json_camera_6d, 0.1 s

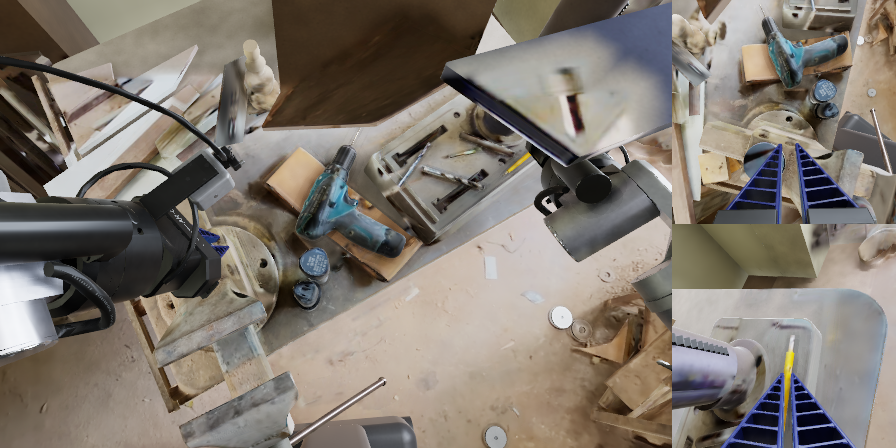R 363 -139 732, 21 -48 85, 70 68 22, 9. L -145 24 516, 31 -3 95, 70 69 -20, 17. Camera 729, 0 -28 -96
{"right": {"position": [0.363, -0.139, 0.732], "rotation": [0.682, -0.552, -0.480, 0.701, 0.680, 0.215], "gripper": 0.009}, "left": {"position": [-0.145, 0.024, 0.516], "rotation": [0.651, -0.722, -0.235, 0.695, 0.691, -0.198], "gripper": 0.017}}

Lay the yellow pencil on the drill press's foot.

{"right": {"position": [0.362, -0.137, 0.738], "rotation": [0.682, -0.553, -0.479, 0.701, 0.680, 0.214], "gripper": 0.000}, "left": {"position": [-0.145, 0.024, 0.516], "rotation": [0.651, -0.721, -0.236, 0.694, 0.692, -0.199], "gripper": 0.016}}
